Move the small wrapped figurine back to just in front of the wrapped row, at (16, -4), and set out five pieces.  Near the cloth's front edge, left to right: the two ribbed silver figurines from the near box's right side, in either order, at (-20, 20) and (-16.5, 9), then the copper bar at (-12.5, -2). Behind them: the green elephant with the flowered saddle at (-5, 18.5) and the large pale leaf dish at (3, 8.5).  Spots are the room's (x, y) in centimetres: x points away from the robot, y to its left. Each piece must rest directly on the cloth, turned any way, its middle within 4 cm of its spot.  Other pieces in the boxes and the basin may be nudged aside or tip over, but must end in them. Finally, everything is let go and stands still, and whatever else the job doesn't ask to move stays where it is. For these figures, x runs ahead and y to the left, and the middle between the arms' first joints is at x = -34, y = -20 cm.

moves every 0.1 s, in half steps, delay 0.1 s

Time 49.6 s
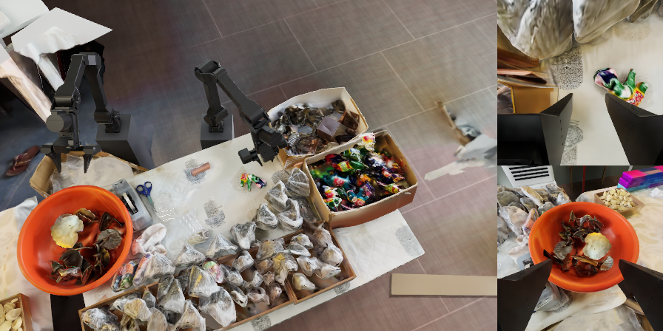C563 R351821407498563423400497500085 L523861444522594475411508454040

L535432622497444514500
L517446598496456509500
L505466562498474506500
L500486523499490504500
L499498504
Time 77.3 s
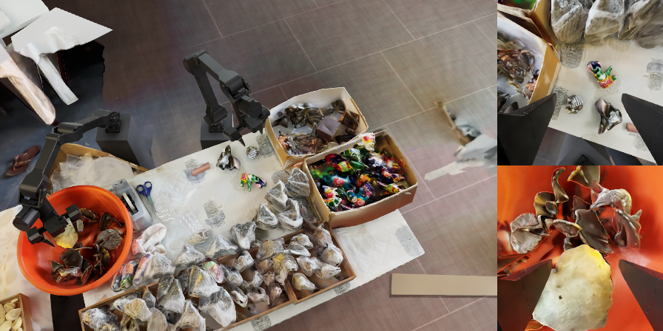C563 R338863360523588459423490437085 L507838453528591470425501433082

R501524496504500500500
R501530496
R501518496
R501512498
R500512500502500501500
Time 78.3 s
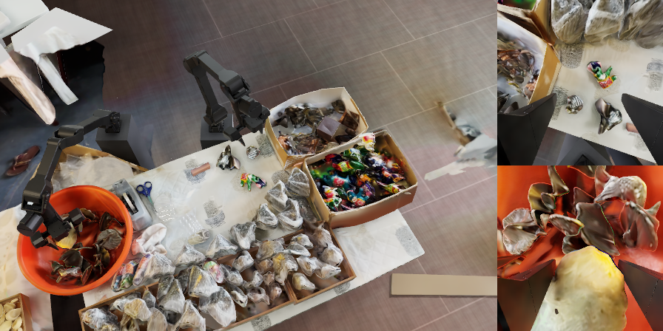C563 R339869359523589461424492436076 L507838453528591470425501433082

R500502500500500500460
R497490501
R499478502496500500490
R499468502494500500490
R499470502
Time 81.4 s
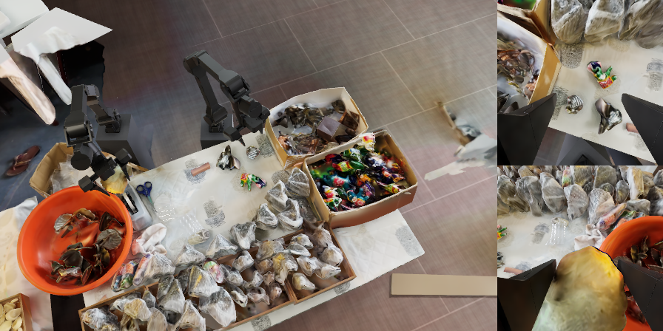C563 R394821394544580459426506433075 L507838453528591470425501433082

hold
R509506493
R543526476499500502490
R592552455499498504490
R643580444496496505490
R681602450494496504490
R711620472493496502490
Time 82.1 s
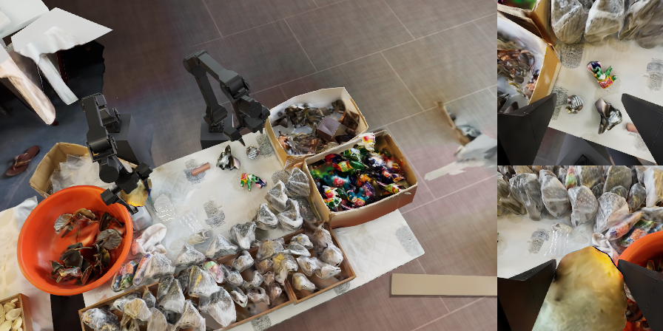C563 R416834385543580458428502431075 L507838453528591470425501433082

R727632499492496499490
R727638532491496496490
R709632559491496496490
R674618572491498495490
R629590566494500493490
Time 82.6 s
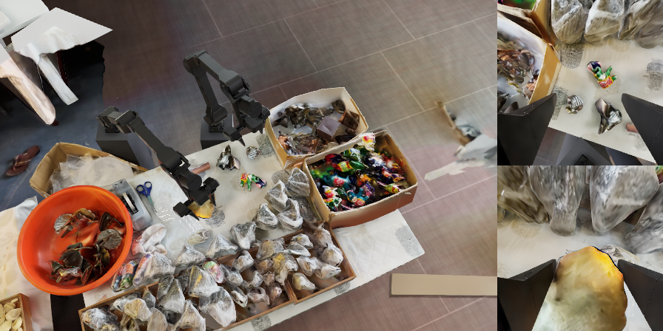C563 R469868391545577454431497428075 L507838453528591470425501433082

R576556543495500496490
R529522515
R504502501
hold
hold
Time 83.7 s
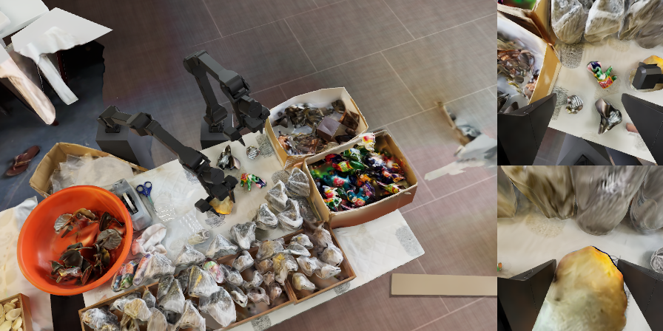C563 R482880399546574452431497428074 L507838453528591470425501433082

R502508501500500500514
R500506500500500500512
R500504500502500501512
hold
hold
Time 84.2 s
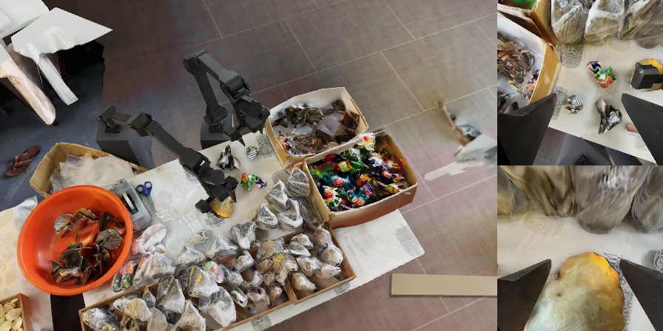C563 R483881398546574452431497428087 L507838453528591470425501433082

hold
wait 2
R497490503
R492476505
R488472508
R492480505
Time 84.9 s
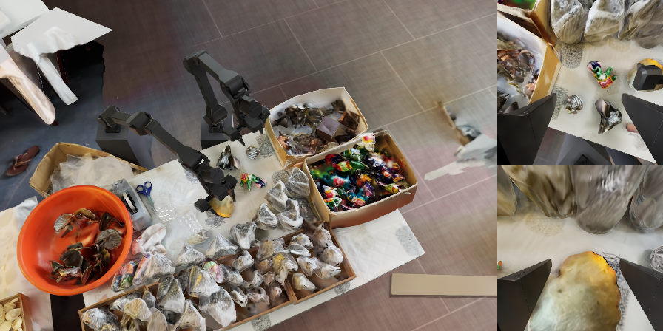C563 R482878399546574452431497428086 L507838453528591470425501433082

R492482504
R492478505
R489472507
R492480504
R497492501
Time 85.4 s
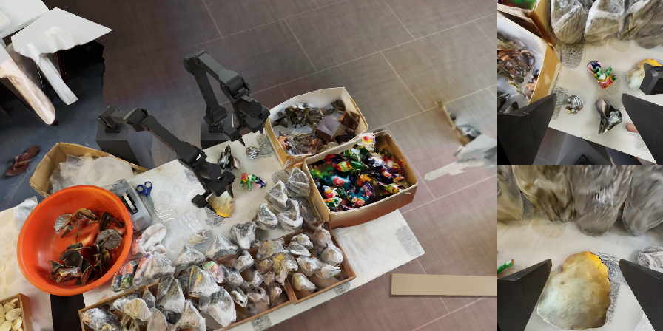C563 R480873400546574452431497428086 L507838453528591470425501433082

hold
hold
hold
R493494502
R479476505
R457454512
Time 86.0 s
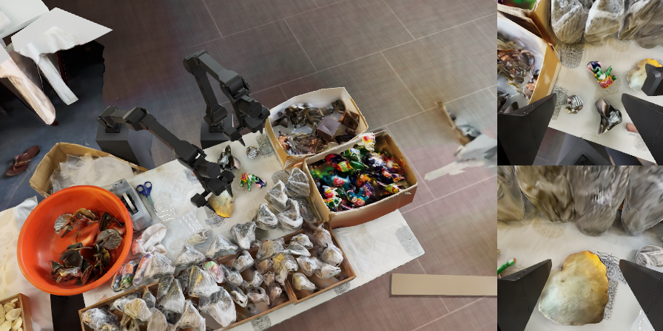C563 R479871401546575452431497428086 L507838453528591470425501433082

R440432518502498501500
R424426527
R409424537504496501500
R400430544
R400436550
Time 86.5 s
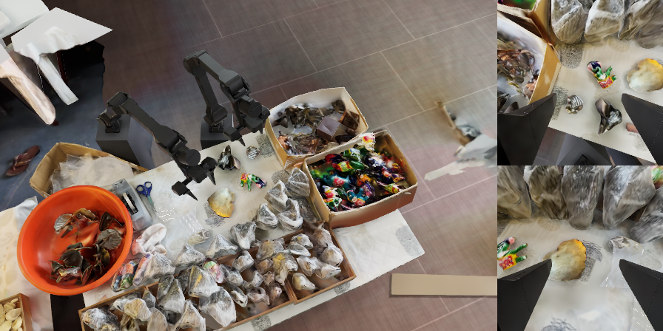C563 R461854407547575454432498427086 L507838453528591470425501433082

R405450550502498501500
R419464546
R437478538504498501500
R459488523
R484496509
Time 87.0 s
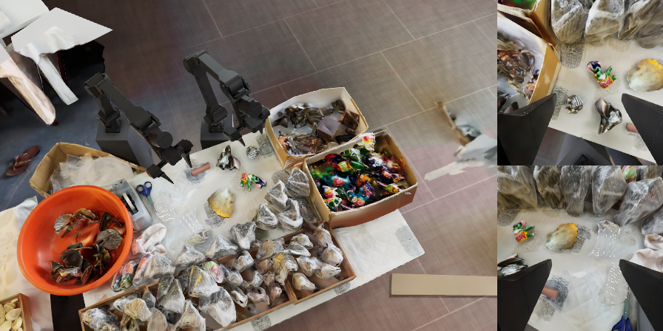C563 R441843417547576456433499426086 L507838453528591470425501433082

hold
hold
hold
hold
hold
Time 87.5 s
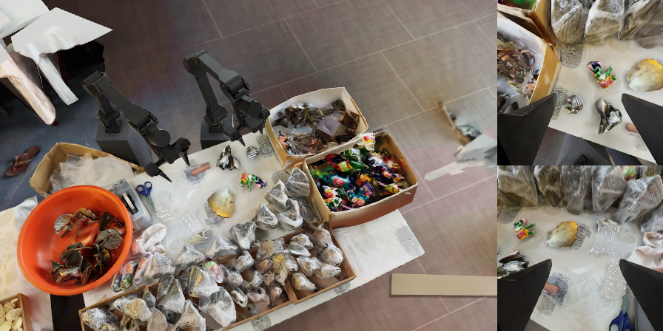C563 R440842418547576456433499426086 L507838453528591470425501433082

hold
hold
hold
hold
hold
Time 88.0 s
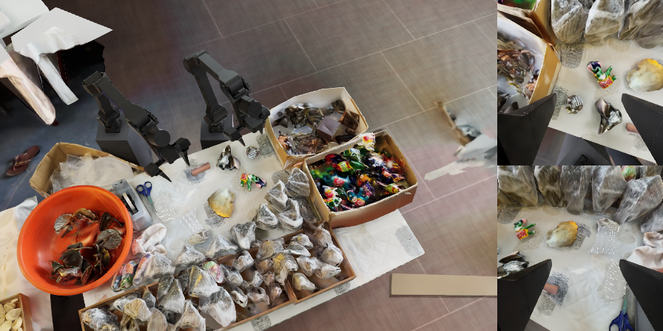C563 R440842418547576456433499426086 L507838453528591470425501433082

hold
hold
hold
hold
hold
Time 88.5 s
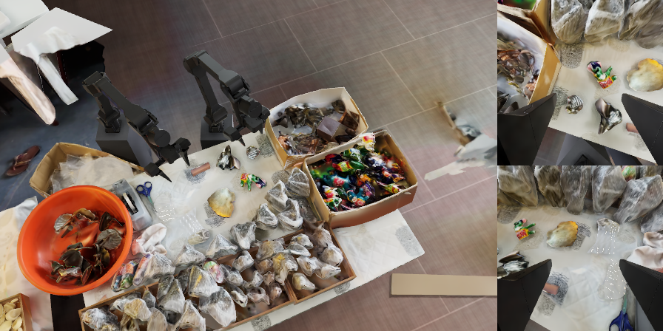C563 R440842418547576456433499426086 L507838453528591470425501433082

done
